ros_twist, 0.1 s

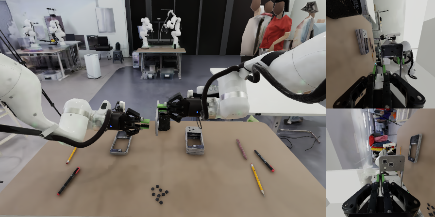R 569 10 239, 1 100 0, -1 0 -100, 5. L 573 72 157, 0 -100 -7, 0 -7 100, 18. Camera -104 -9 585, 89 1 -46, 1 -100 0

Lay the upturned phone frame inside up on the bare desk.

right_twist: {linear: {x: 0.000, y: 0.000, z: 0.000}, angular: {x: 0.00, y: 0.00, z: 0.00}}
right_gripper: {position: 0.000}
left_twist: {linear: {x: -0.008, y: -0.018, z: 0.011}, angular: {x: -0.18, y: 0.01, z: -0.02}}
left_gripper: {position: 0.018}
